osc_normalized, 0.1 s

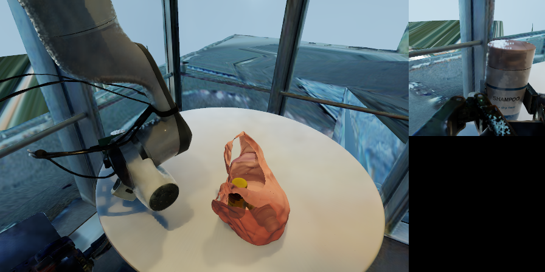R 455 224 82, 25 95 -20, 97 -26 0, 44. Camera 163 -389 525, 64 56 -53, 67 -75 1

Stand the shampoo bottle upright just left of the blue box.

[0.001, 0.002, -0.016, 0.000, 0.000, 0.000, 0.92]
